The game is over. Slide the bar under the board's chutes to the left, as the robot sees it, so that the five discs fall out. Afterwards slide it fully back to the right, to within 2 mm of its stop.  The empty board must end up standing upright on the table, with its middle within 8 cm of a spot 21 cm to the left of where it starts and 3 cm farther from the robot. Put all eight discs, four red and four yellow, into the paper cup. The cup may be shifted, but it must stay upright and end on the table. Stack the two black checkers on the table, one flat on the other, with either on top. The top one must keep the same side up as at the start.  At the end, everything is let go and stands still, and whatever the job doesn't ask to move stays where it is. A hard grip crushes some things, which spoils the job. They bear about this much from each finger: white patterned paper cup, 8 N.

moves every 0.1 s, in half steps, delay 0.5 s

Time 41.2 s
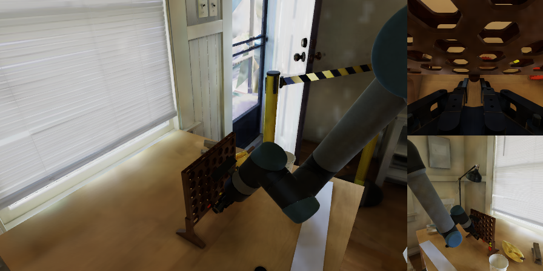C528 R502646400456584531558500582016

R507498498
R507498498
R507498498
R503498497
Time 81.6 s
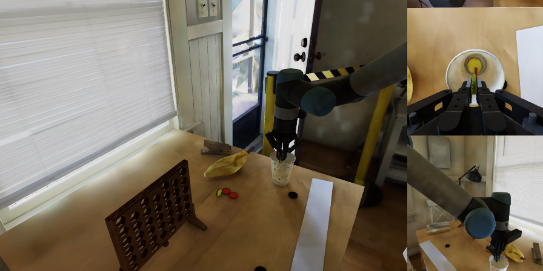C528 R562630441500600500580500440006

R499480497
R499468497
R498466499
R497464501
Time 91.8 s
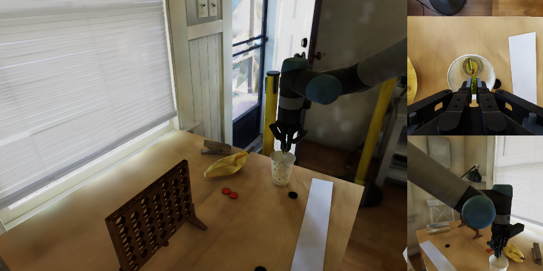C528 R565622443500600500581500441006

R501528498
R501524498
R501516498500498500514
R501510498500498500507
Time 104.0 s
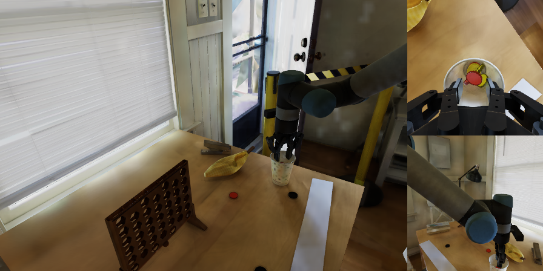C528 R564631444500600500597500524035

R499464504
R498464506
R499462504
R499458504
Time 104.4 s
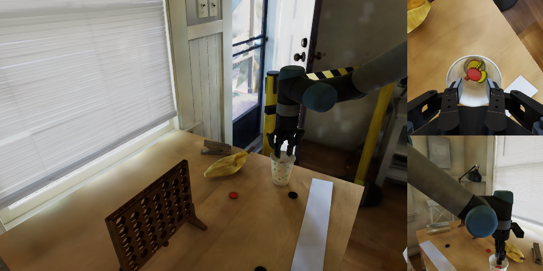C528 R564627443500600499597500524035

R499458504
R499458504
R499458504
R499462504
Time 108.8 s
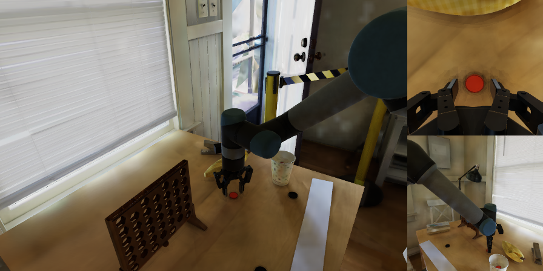C528 R517654425499600501597500524048

R501504498
R501502498498500499460
R500500500498500499460
R500498500500500500460
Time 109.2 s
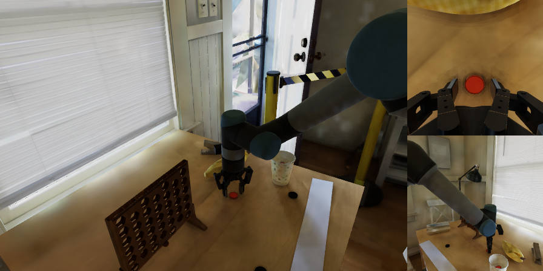C528 R517655425499600500597500524048

R499498502502500501468
R501488503500500500472
R502478501500500500472
R500478500500500500472
R499486502
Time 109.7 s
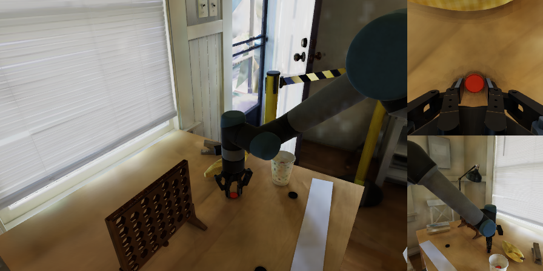C528 R517655424500600500597500524030

R499494504
R499494504
R499494504
R499496502
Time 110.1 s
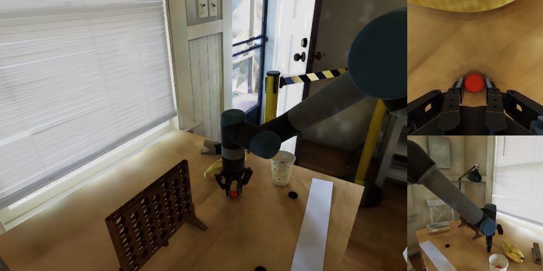C528 R517654424500600500597500524028

R499496502
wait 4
R525472520
R590406562
R674328601
R642364576
R664356560
R666364540
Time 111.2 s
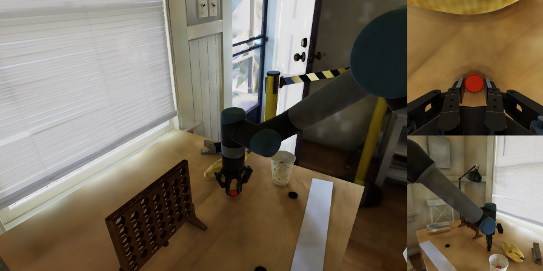C528 R517652425500600500597500524028

R675358536
R584436512
R523488501
R501504498
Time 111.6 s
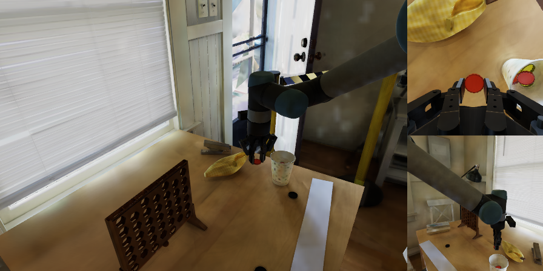C528 R541628439500600500597500524028

R501506496
R501506498
R501504498
hold
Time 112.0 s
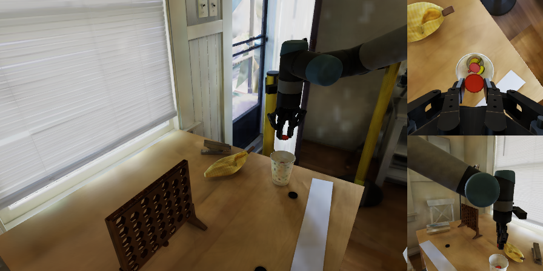C528 R564609444500600501597500524028

hold
R500514500
R500526500
R500534500
R501536498
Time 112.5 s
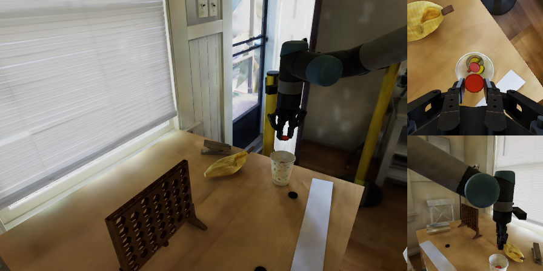C528 R564609444500600500597500524028

R501536498
R501538498
R501534498
R501534498
R501534498
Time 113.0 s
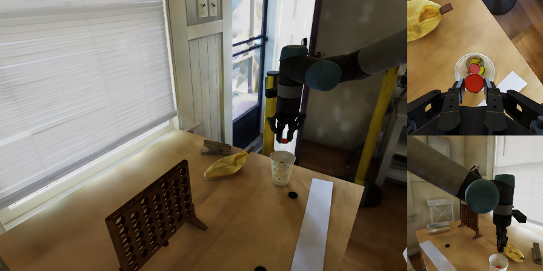C528 R564613444500600500597500524028

R500538500
R501538498
R501538498
R501538498
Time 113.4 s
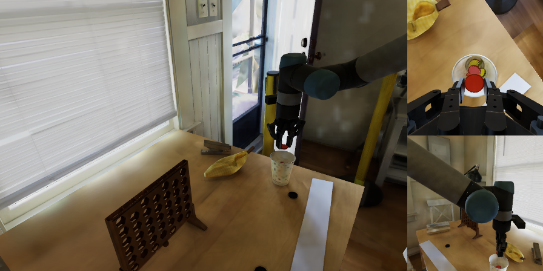C528 R564619444500600500597500524028

R501534498
R501530498
R501524498
R501518498498500499514
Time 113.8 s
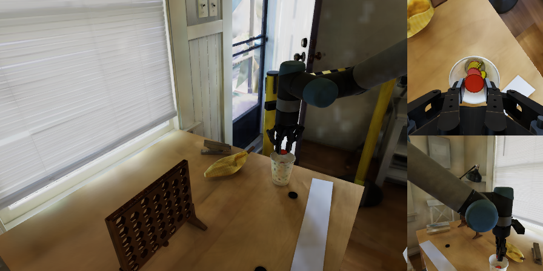C528 R564625444500600500597500524028

R501512498498500499507
R501506498500500500507
hold
R500488500
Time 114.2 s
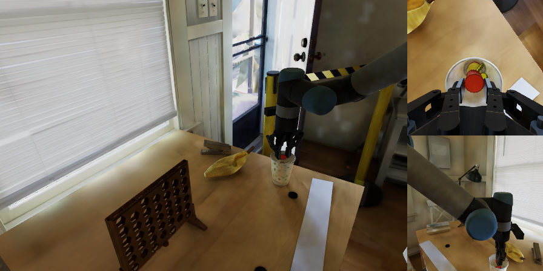C528 R564630444500600500597500524028

R500476500
R500466500
R499464502
R499462502
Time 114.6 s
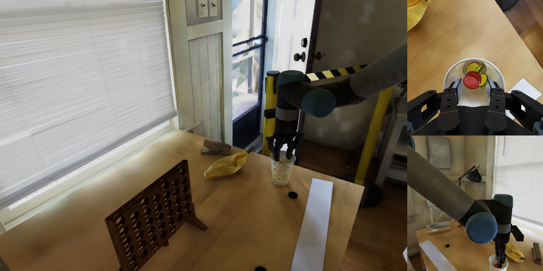C528 R564632444500600500597500524036

R499460504
R499460502
R499470504
R499472504500500500512
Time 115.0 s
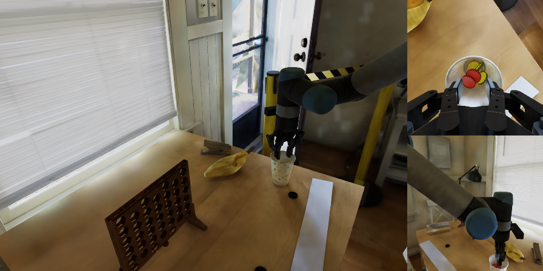C528 R564628443500600500597500524035

R499470504500500500512
R499474504502500501512
R499484502
R499494502
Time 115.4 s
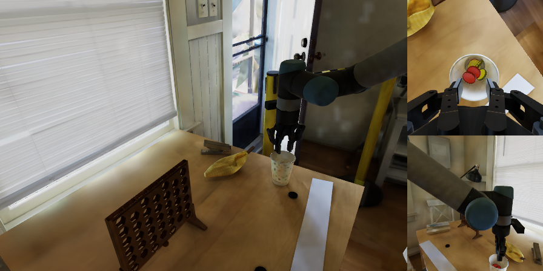C528 R564622443500600500597500524035

R499494502
R499496502
R499496502
hold
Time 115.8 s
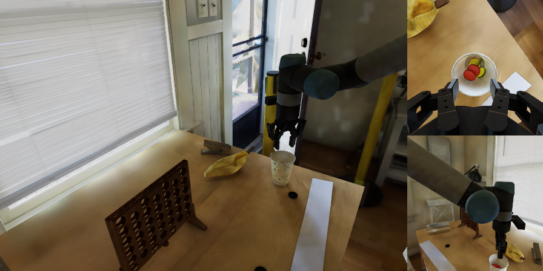C528 R564619443500600499597500524048

hold
hold
hold
R483508482
R439532435
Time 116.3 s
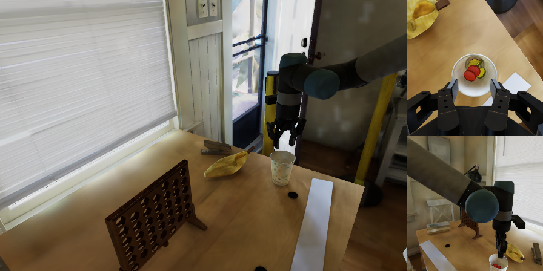C528 R564618444500600500597500524048

R386566363
R348594291
R396570344
R404576312
R414584274
R424576294
R456566301
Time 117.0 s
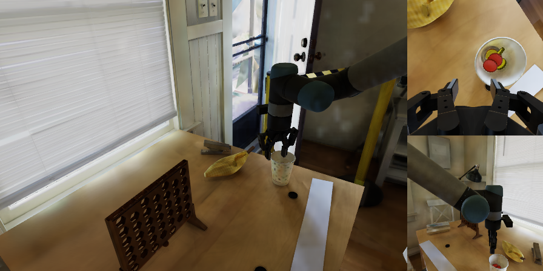C528 R551625429499600501597500524048

R476562302
R482572264
R499546349
R505524432
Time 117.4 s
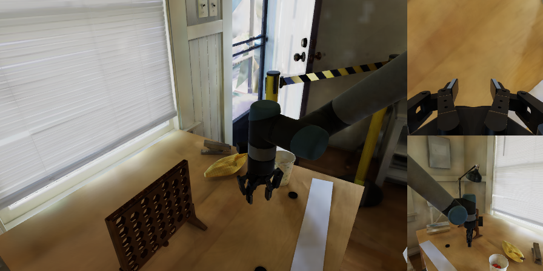C528 R532639392499600501597501524048

R503510482
R503506497
R503504497
R503504497
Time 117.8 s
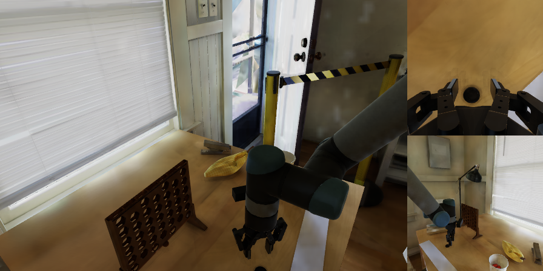C528 R527649357499600501597501524048

R501504498
hold
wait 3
R500508500
R500514500
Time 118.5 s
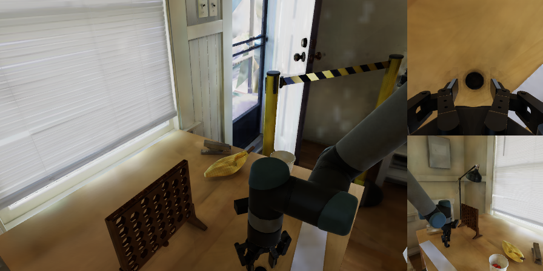C528 R528651351500600500597500524048

R500518500
R502514501
R503512499
R503512499
R500510500
R502506501
hold
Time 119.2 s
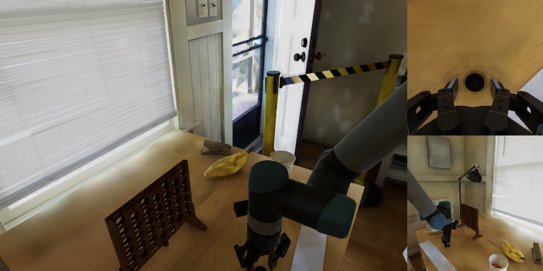C528 R528653351500600500597500524048

hold
hold
R500498500500500500460
R500498500500500500460
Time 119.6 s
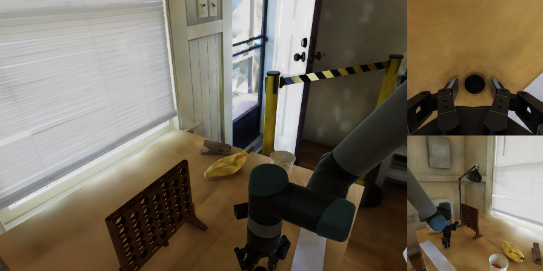C528 R528655351500600500597500524048

R500498500500500500460
R499496502500500500468
R499488502500500500471
R499478502500500500471
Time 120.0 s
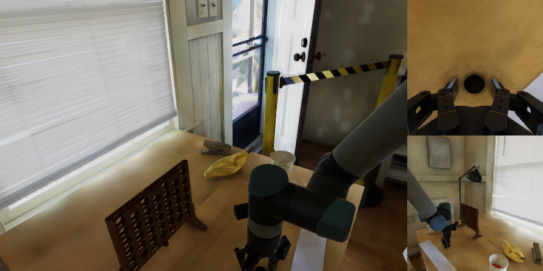C528 R528655351500600500597500524047

R497472501500500500471
R497470501
R497480501
R497490501
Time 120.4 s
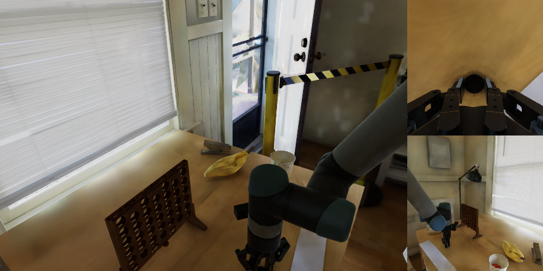C528 R528655351500600500597500524029

R497498501
hold
hold
hold
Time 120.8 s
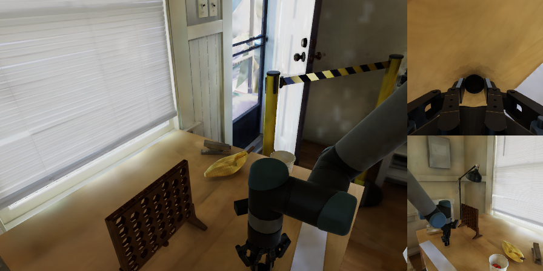C528 R528651351500600500597500524029

R503498518
R518498562
R543496625
R574496678
R604498709
R631500715
R650500704
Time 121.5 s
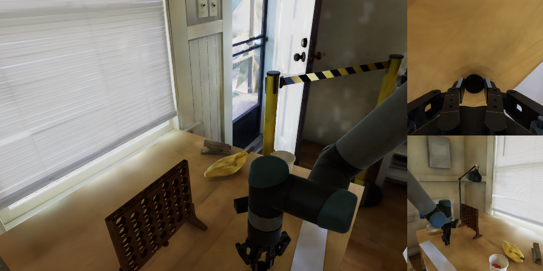C528 R528650353500600500597500524029

R653500674
R633500632
R590500581
R542502534
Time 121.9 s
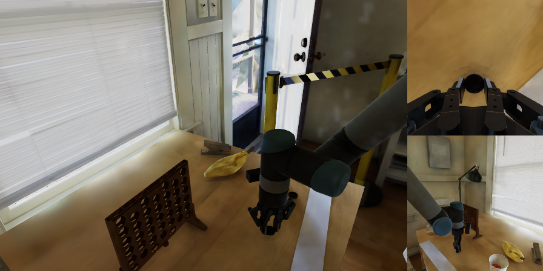C528 R542649384500600500597500524029

R510504507
hold
hold
hold
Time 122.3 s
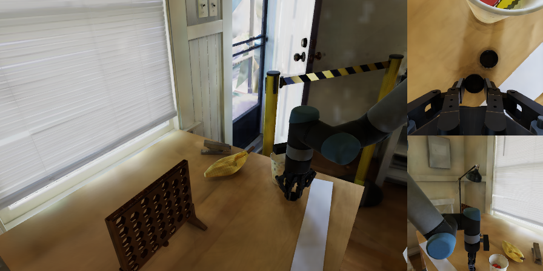C528 R567649414500600500597500524029

hold
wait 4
R498504512
R495508522
R494510532
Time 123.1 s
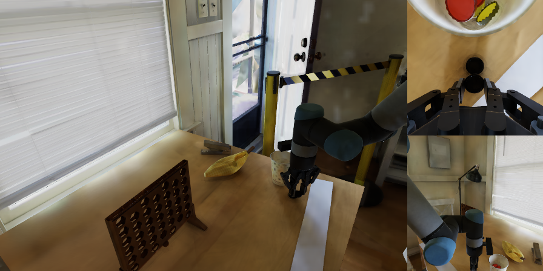C528 R571649416500600500597500524029

R495508523
R497510518
R498512512
R500514508
R500510506
R499506502
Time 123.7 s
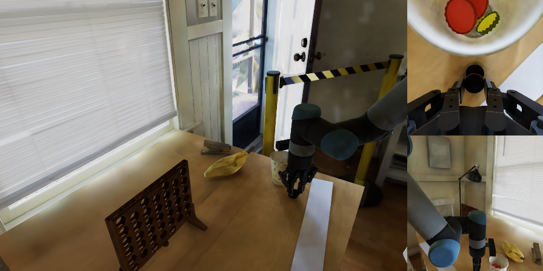C528 R570650420500600500597500524029

hold
hold
hold
R500500500500500500514
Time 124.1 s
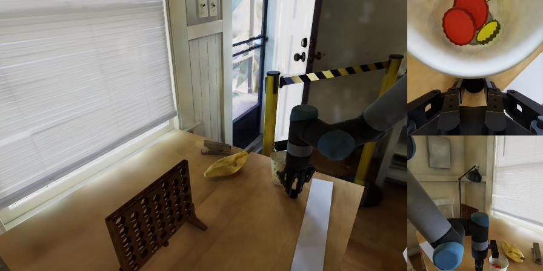C528 R569652422500600500597500524029

R500500500500500500513
R500500500500500500513
R500500500500500500508
hold
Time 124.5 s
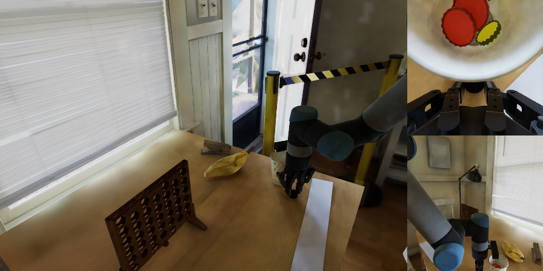C528 R569653422500600500597500524029

hold
hold
hold
hold
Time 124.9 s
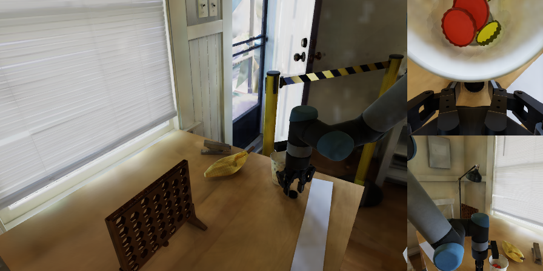C528 R569653422500600500597500524042

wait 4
R500490500
R500480500
R500470500
R499466502
R499462502
R499468504
R499468504502500501528
R499466504502500501528
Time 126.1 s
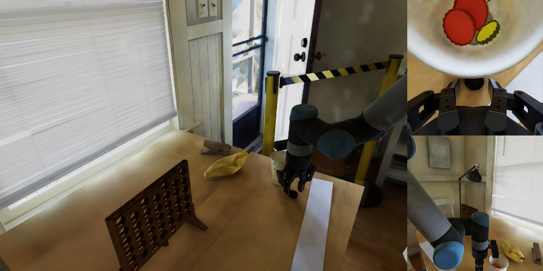C528 R569651422500600500597500524042

R499460504502500501527
R499460504502500501515
R499460504
R499462504
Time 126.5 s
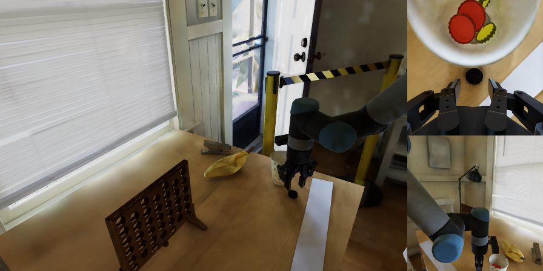C528 R569646422500600499597500524042

R499474504
R499486504
R499494502
R499494502
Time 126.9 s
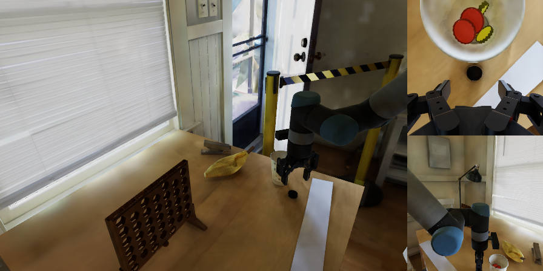C528 R569641422500600500597500524070

R499494502
hold
hold
hold
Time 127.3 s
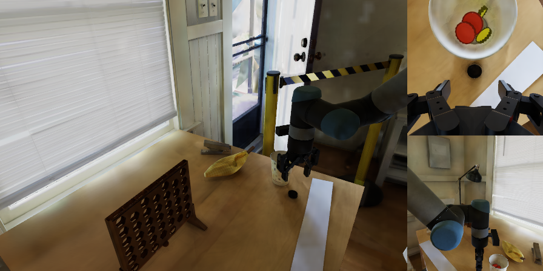C528 R569637422500600500597500524070

hold
hold
hold
hold
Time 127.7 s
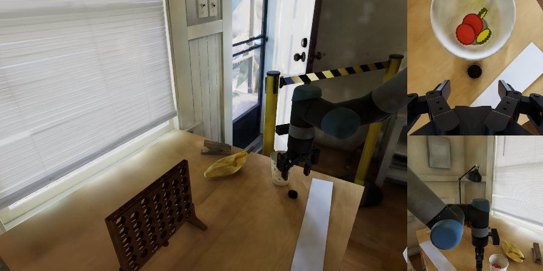C528 R569637422500600500597500524070

hold
hold
hold
hold
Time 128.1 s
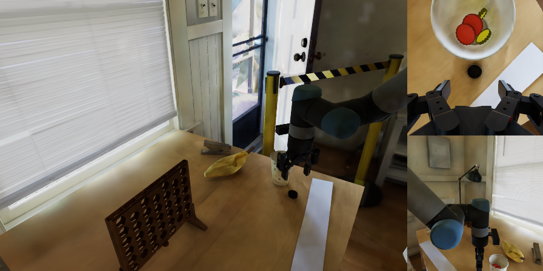C528 R569637422500600500597500524070

hold
hold
hold
hold
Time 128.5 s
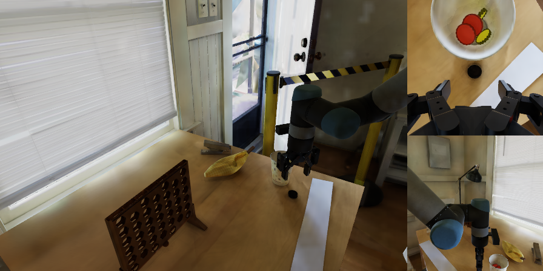C528 R569637422500600500597500524070

done
